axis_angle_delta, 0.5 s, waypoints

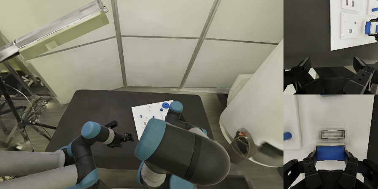R 368 -269 47, 0 0 -100, -98 -21 0, 54. L 232 20 150, 12 -52 -85, 17 -83 53, 85. Camera -89 -55 959, 66 -2 -75, -1 -100 2

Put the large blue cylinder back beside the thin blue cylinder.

right position: 0.2 -0.2 2.6; rotation: -0.05 -0.98 -0.17 0.2; gripper: 1.4
left position: 0.0 0.0 0.0; rotation: -0.25 0.97 0.07 0.1; gripper: 8.5
